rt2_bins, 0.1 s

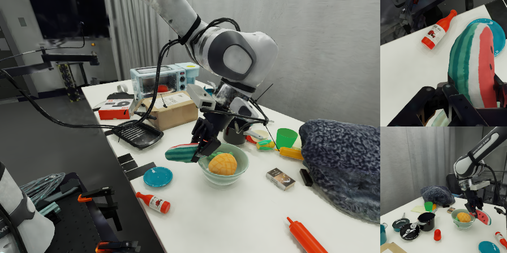R 448 -65 135, -49 17 -86, 37 93 -3, 47. Camera 212 -412 470, 47 72 -50, 84 -55 0

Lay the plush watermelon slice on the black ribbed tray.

0 126 140 128 129 127 128 233
